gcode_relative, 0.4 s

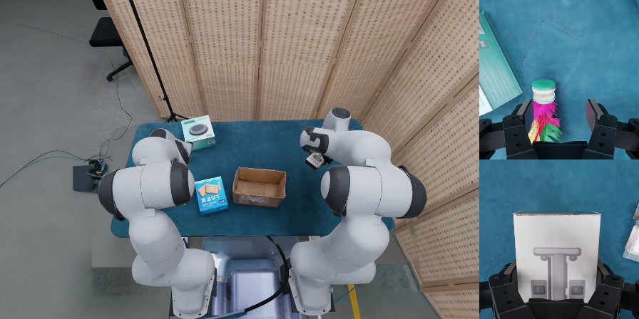R 496 -351 161, -1 0 -100, -75 -66 0, 64. L 544 319 126, 28 -6 -96, -94 20 -29, 52. Camera -107 31 1190, 51 0 -86, -3 -100 -2

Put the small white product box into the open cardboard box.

T1 G91 G1 X-16.9 Y42.8 Z7.2 A0.0 B0.0 C5.9 S24.4
T2 G91 G1 X29.1 Y8.7 Z-34.7 A-0.3 B-2.4 C-1.6 S52.0
